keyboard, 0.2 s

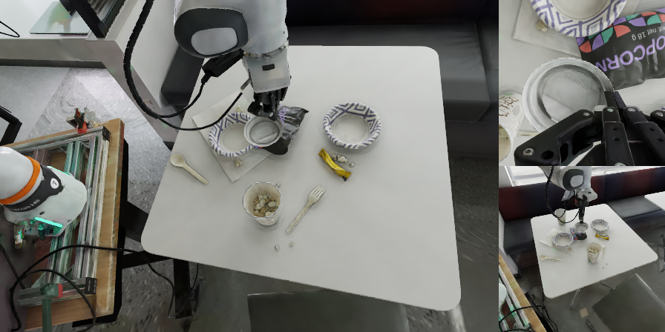R -42 564 425, -2 100 -2, 61 3 79, 3. Camera 733, -15 88 46, 99 17 0

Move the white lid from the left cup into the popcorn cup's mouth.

> r1 s27 e1 x2
